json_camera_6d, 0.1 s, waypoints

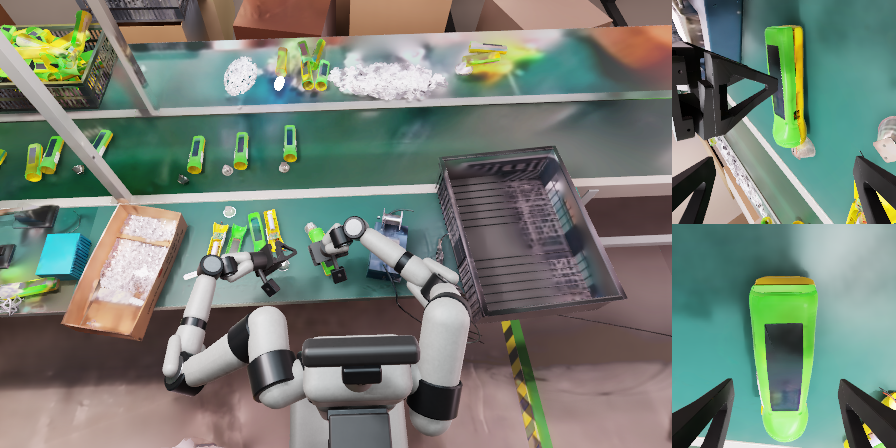R -31 100 1354, -10 28 95, -93 31 -19, 67. L -156 107 1289, 72 -3 70, -60 49 63, 86. Camera 1303, -1 -48 -87
{"right": {"position": [-0.031, 0.100, 1.354], "rotation": [0.346, 0.908, -0.235, -0.933, 0.307, -0.187], "gripper": 0.067}, "left": {"position": [-0.156, 0.107, 1.289], "rotation": [0.357, 0.873, -0.333, -0.601, 0.488, 0.634], "gripper": 0.086}}

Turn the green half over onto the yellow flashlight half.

{"right": {"position": [-0.027, 0.090, 1.323], "rotation": [0.350, 0.908, -0.232, -0.932, 0.311, -0.188], "gripper": 0.071}, "left": {"position": [-0.157, 0.106, 1.290], "rotation": [0.361, 0.869, -0.339, -0.593, 0.494, 0.635], "gripper": 0.088}}
